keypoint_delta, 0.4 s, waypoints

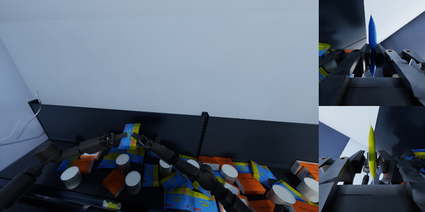R -112 376 411, -84 -12 53, 16 88 45, 32. L -171 381 424, 95 -25 17, -15 -88 -45, 7. Base. Camera 653, 0 44 90, 100 -1 0

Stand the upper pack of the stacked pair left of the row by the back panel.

R500500500502509505499491496 L500500500501505502499495497 B500500500
